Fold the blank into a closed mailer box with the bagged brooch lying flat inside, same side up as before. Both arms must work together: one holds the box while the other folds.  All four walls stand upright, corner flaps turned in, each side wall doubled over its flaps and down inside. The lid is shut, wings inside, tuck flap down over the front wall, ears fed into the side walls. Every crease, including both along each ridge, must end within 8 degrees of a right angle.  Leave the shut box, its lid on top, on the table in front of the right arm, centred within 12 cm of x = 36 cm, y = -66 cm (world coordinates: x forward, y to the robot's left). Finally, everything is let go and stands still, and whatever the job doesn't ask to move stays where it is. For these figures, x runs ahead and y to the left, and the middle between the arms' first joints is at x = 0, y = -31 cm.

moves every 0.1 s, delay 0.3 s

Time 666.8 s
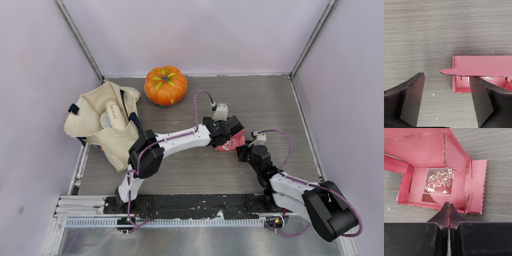C560 R554727358473544586593535512000 L526709370500570572600502498067

hold
L500500507495500500500
L500500514489500500500
L500504518484500500500
L497510516482501501500
L495517504483502503500
L496521493486504504500
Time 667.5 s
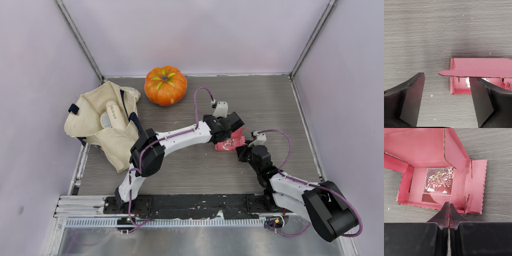C560 R554727358473544586593535512000 L527708373501572569600499500067

L498521487489505504500
L499519488491505503500
L500518491493504502500
L499520492494503502500
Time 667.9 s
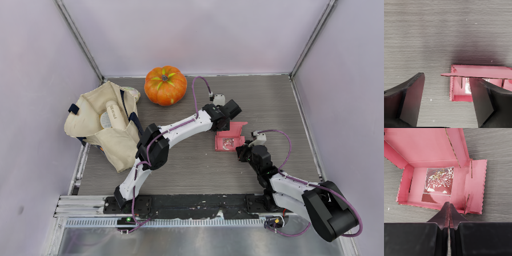C560 R554727358473544586593535512000 L526712378499581559600499502067

L498521492494502502500
L497523492495502502500
L497526491495502502500
L497528490495502502500
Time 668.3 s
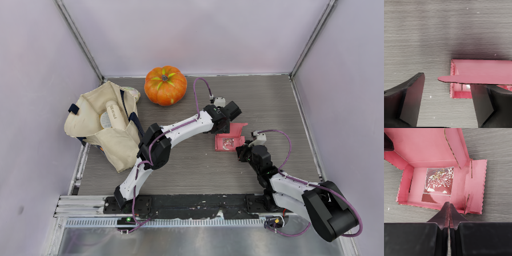C560 R554727358473544586593535512000 L526715376500584554600499500067

L499527490495501501500
L500525490495501501500
L500520492496501500500
L500519491497501500500
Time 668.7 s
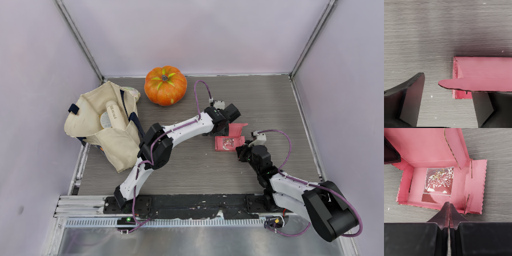C560 R554727358473544586593535512000 L525720374499586550600501500067

L500518491
L500516491
L501514491
L502513491498501500500
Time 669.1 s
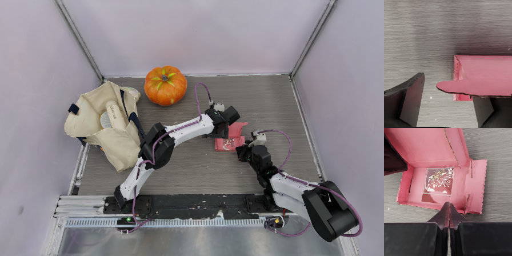C560 R554727358473544586593535512000 L525724372499588548600502499067

L502513490
L503510491
L503510491
L502510491
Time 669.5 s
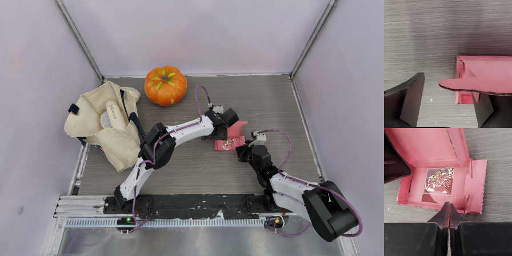C560 R554727358473544586593535512000 L525727372498588547600502500067

L501510492
L501510492
L501510492
L501508493
L502505496
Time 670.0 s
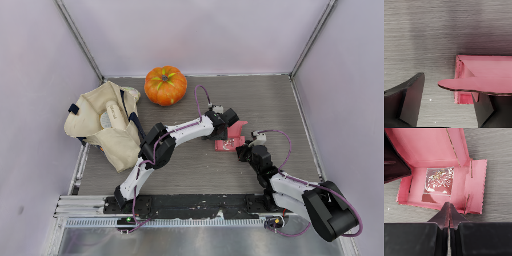C560 R554727358473544586593535512000 L525727372499588547600501500067

L503502497
L502501498
hold
hold
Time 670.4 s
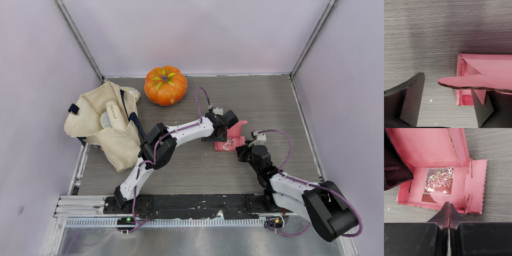C560 R554727358473544586593535512000 L525729370498589546600502500067

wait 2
L498504500
L498508499
L498510499
L500507500
L501506501
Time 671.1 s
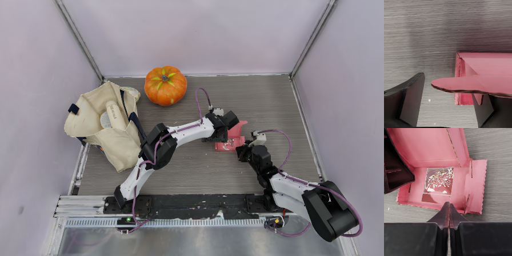C560 R554727358473544586593535512000 L525730370499589545600502499067

L502506501
L501508501
L501507501
L501507501
